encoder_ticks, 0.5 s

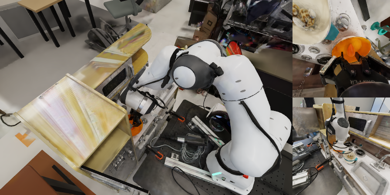R joints -11 47 14 -118 74 166 -126, 548 51 69, 20 40 -90, -79 60 9, 53. Camera 197 365 1027, 34 -46 -82, -81 -59 0
1925,2581,2205,704,2895,3936,611,53

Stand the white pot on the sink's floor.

1965,2427,2095,586,2791,3910,952,28
